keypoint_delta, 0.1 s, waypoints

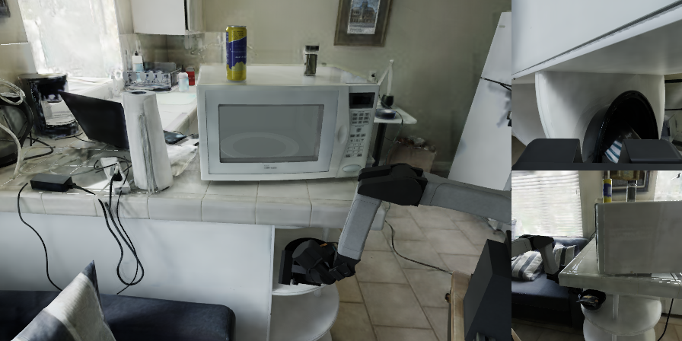R 187 722 808, -31 60 73, 13 -74 66, 8. Camera 464, 1 42 91, 100 -2 0

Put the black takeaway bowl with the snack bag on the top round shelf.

R493509505493495500490508490
